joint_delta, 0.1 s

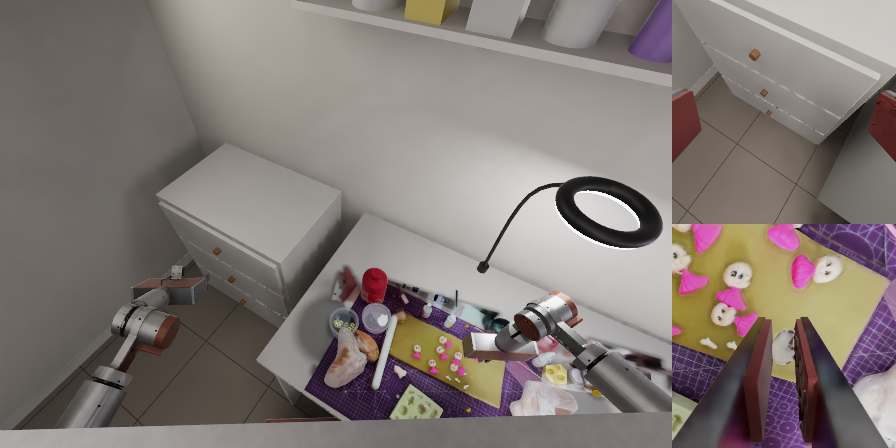R joints 113 -56 -131 -79 37 77 32, 342 -420 110, 9 -5 -100, -10 -99 4, 10. L joints -81 -89 104 -100 15 46 -18, 549 416 236, 72 0 -69, -1 -100 -1, 84. Torso joints 336. Base. Camera 63 -2 1053, 64 -1 -77, -2 -100 -1

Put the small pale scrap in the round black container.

R524498500578524456403490 B500500500
